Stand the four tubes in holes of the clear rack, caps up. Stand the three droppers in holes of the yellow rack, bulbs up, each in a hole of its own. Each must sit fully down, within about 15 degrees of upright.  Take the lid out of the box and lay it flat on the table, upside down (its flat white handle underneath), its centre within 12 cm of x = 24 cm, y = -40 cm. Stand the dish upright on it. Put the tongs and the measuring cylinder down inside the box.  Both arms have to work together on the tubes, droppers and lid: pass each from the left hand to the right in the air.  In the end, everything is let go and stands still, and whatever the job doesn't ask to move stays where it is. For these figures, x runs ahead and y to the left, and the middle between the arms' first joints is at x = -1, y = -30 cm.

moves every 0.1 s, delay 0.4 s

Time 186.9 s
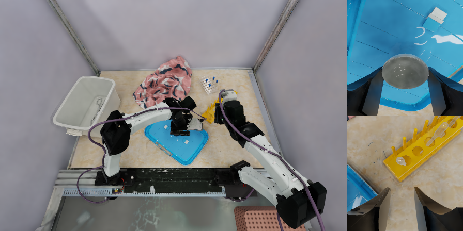C561 R548676353493556582600500508033 L496701340524597498484502401061

R499497503
hold
hold
hold
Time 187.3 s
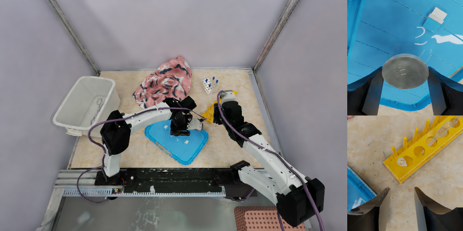C561 R547678354494556583600500508033 L496701340524597498484502401061

hold
hold
R506497499499501500500 L498503501
R511493500498502499500 L496507502499499501490
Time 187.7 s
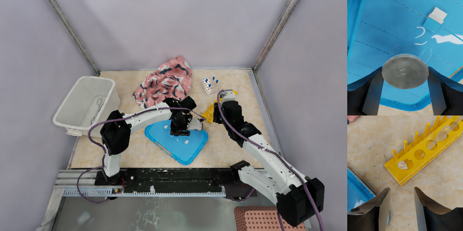C561 R547677355494555584600500508033 L496701340524597498484502401061

R521483500496504499500 L494515501499498502490
R529473501494504499500 L494520502499497502490
R523472501496502500500 L495518503499497501490
R521474499495500500500 L497516505
R516483494492498499500 L501513507
R517483494491497499500 L501513507
R515482496494497499500 L501513506
